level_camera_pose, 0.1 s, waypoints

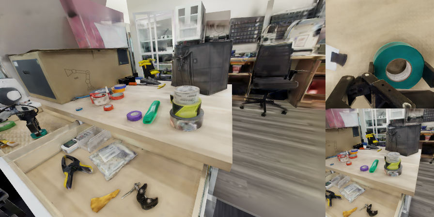R -817 415 595, 1 100 -2, -67 2 74, 72. Camera 281, -3 44 90, 100 7 0
R296604399501600498433502574072

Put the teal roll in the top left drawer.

R295605400500600499433500574032
